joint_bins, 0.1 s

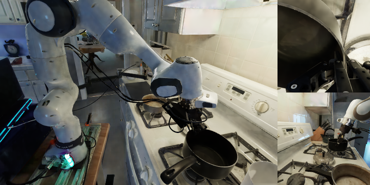R joints 5 1 -10 -132 10 151 -28, 588 -50 96, 31 4 -95, -30 95 -5, 7. Camera 322 -502 532, 2 88 -47, 100 -2 1

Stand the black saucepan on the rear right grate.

129 135 128 137 129 126 129 0
